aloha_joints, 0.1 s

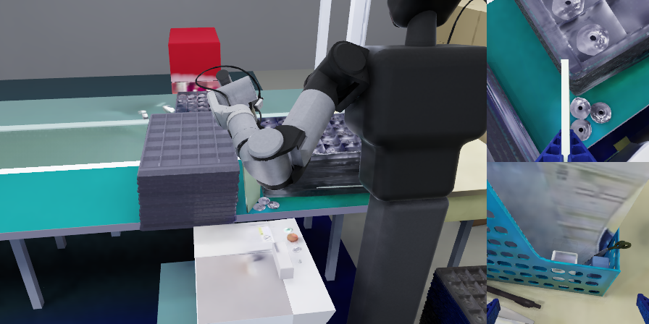R joints 1 -49 -14 -126 -50 61 -86, 444 -334 235, 79 19 -58, 26 -97 4, 103. L joints 41 40 52 -136 92 77 130, 208 375 227, 53 -33 -78, -54 -84 -1, 5. Camera -939 559 813, 87 -11 -48, -13 -99 0
[0.722, 0.690, 0.912, -2.377, 1.605, 1.346, 2.260, 0.05, 0.012, -0.857, -0.237, -2.201, -0.875, 1.060, -1.503, 1.00]

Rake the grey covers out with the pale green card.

[0.721, 0.711, 0.940, -2.368, 1.628, 1.356, 2.217, 0.00, 0.012, -0.857, -0.237, -2.201, -0.875, 1.060, -1.503, 1.00]
